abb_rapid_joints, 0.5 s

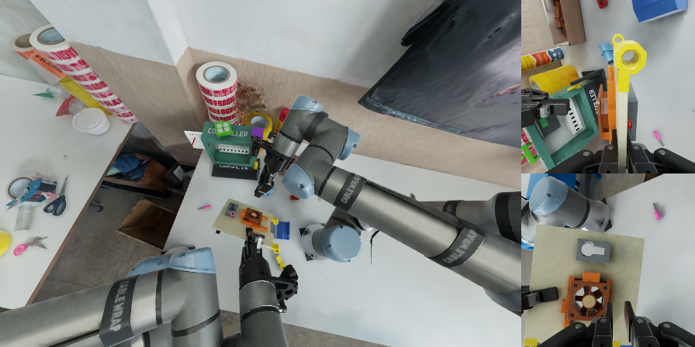R joints -48 -73 -126 -76 133 -29, 207 -47 238, -51 46 -72, 74 -18 -64, 16. L joints -176 -66 -133 -68 136 29, 81 1 245, 72 1 -69, -64 41 -66, 8. Camera 69 6 762, 37 -13 -92, -15 -99 7
T_ROB_R: MoveAbsJ [-47.6,-72.9,-126.3,-76.4,133.4,-29.4], vmax, fine, tool0;
T_ROB_R: g_MoveTo 16.3;
T_ROB_L: MoveAbsJ [-176.2,-65.7,-133.1,-67.7,136.1,29.0], vmax, fine, tool0;
T_ROB_L: g_MoveTo 7.5;

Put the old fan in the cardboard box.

T_ROB_R: MoveAbsJ [-42.5,-78.5,-121.5,-82.2,138.1,-23.5], vmax, fine, tool0;
T_ROB_R: g_MoveTo 17.0;
T_ROB_L: g_MoveTo 0.0;
